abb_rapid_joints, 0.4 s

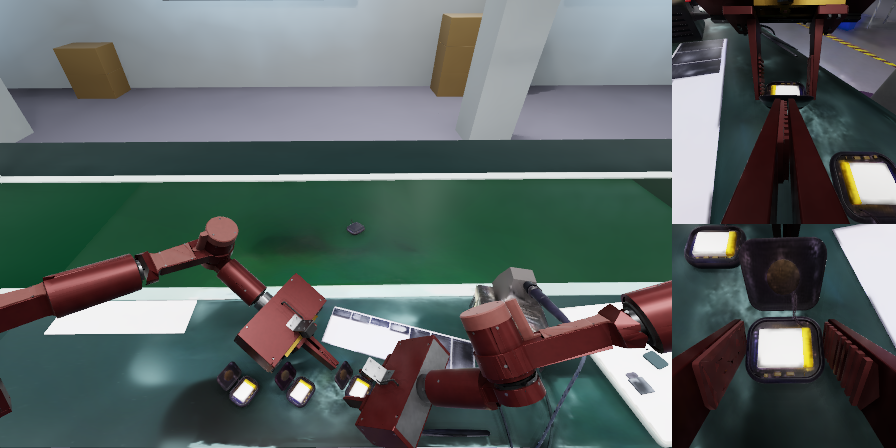R joints 37 77 -33 -105 47 29 64, 520 -38 16, 34 55 -76, 85 -52 0, 49. L joints -13 74 2 -61 -145 71 95, 554 17 43, -46 -76 -47, -86 52 -1, 0. Base. Camera 255 -1 612, 78 1 -63, 1 -100 0
T_ROB_R: MoveAbsJ [36.6,76.9,-33.1,-104.9,46.5,28.6,64.3], vmax, fine, tool0;
T_ROB_R: g_MoveTo 48.8;
T_ROB_L: MoveAbsJ [-13.1,73.7,2.1,-60.6,-144.8,71.1,95.4], vmax, fine, tool0;
T_ROB_L: g_MoveTo 0.0;
Set_base [0.0,0.0,0.0];

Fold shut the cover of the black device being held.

T_ROB_R: g_MoveTo 5.8;
T_ROB_L: MoveAbsJ [-13.1,74.1,2.1,-62.0,-144.6,69.6,94.7], vmax, fine, tool0;
